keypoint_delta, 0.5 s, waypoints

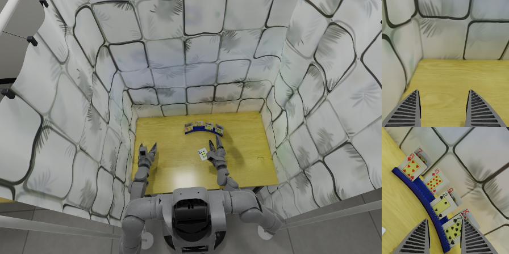R 128 1365 670, -13 24 96, 61 -75 27, 62. L -325 1346 621, -6 50 86, 100 -1 7, 89. Camera 1447, -2 87 49, 100 3 0

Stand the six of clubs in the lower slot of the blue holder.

R504497467511535482372494478 L500500500505500501496500500
